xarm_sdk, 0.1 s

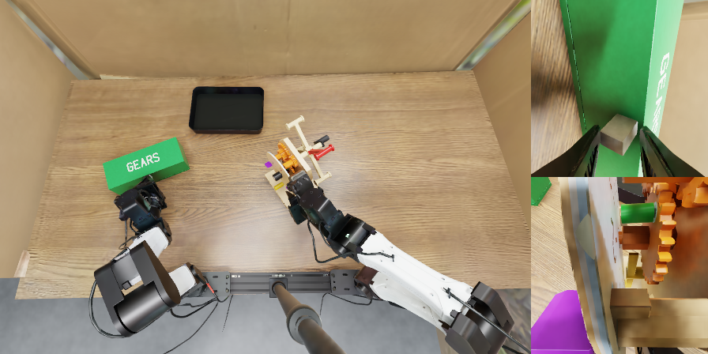R 248 -38 134, 64 41 -65, 54 -84 0, 22. L 307 411 70, 80 32 -50, 47 18 87, 32. Camera 33 34 893, 33 1 -94, -1 -100 -1
right.set_servo_cartesian([248.4, -38.4, 134.4, -179.7, -49.7, 32.1])
right.set_gripper_position(205)
left.set_servo_cartesian([306.8, 410.7, 70.0, 120.1, -0.1, 111.8])
left.set_gripper_position(300)

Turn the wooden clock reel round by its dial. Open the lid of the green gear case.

right.set_servo_cartesian([248.5, -38.6, 135.0, -179.9, -49.6, 32.1])
right.set_gripper_position(214)
left.set_gripper_position(303)
